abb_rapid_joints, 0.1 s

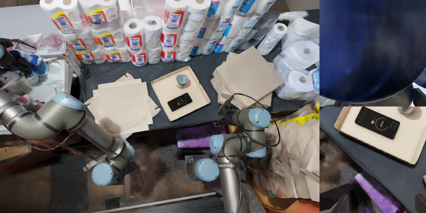R joints -89 -50 -131 -76 100 -49, 278 -362 257, 26 19 -95, 76 -64 8, 88. L joints -42 -128 -41 -112 97 31, 547 723 302, -18 -5 -98, 27 -96 0, 87. Camera 67 0 1205, 29 -4 -96, -4 -100 3
T_ROB_R: MoveAbsJ [-89.0,-49.5,-130.6,-76.3,100.1,-48.8], vmax, fine, tool0;
T_ROB_R: g_MoveTo 87.6;
T_ROB_L: MoveAbsJ [-42.4,-127.6,-40.7,-111.6,97.1,30.9], vmax, fine, tool0;
T_ROB_L: g_MoveTo 86.7;

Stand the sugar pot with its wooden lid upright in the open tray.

T_ROB_L: MoveAbsJ [-42.3,-127.2,-41.8,-110.8,97.2,31.0], vmax, fine, tool0;
T_ROB_L: g_MoveTo 87.6;
